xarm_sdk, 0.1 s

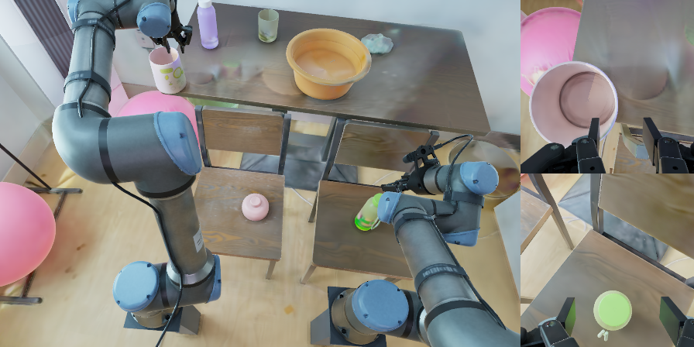R 374 -405 320, 44 24 -87, 48 -88 0, 74. L 712 322 507, 26 3 -97, 11 -99 0, 40. Camera -155 4 1180, 52 1 -85, 7 -100 3
right.set_servo_cartesian([373.6, -404.9, 320.3, -179.9, -29.8, 28.7])
right.set_gripper_position(722)
left.set_servo_cartesian([712.5, 322.4, 507.4, -179.9, -15.1, 6.0])
left.set_gripper_position(388)

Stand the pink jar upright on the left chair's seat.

right.set_gripper_position(726)
left.set_servo_cartesian([717.2, 326.2, 506.2, -179.9, -15.1, 6.0])
left.set_gripper_position(389)
